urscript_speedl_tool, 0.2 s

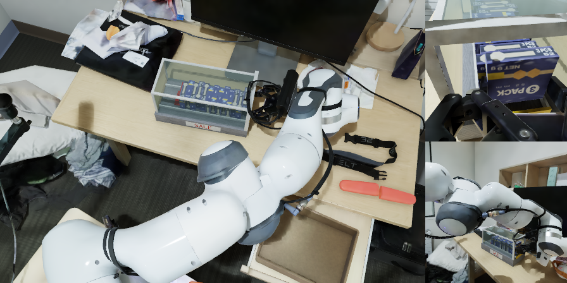R 115 1032 629, -85 42 31, 35 0 94, 70. Camera 1122, 0 90 43, 100 0 0

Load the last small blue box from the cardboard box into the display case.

speedl(in_tool([-0.024, -0.008, 0.000, -0.01, 0.00, 0.00]), a=5)
rq_move(52)
